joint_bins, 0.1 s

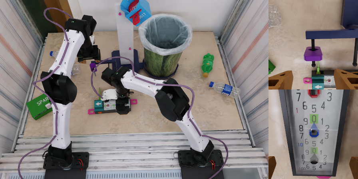R joints 52 132 109 -65 -2 -42, 276 50 46, -1 3 -100, 100 6 -1, 93. L joints -14 131 140 -93 -2 -19, 437 201 188, 10 2 -100, 7 -100 -1, 47. Camera -168 -5 967, 49 0 -87, -2 -100 -1

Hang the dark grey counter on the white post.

128 128 126 130 128 128 255 128 128 128 128 128 128 131
